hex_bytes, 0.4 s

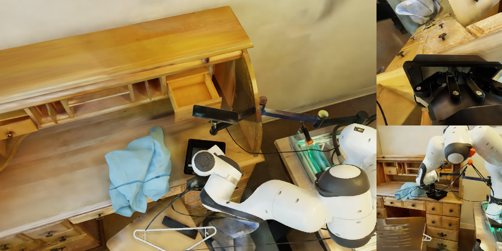R 64 1213 542, 3 94 35, -100 0 10, 9. Camera 1411, 0 85 53, 100 0 0

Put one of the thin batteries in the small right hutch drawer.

72385E49B8337AF860FFF
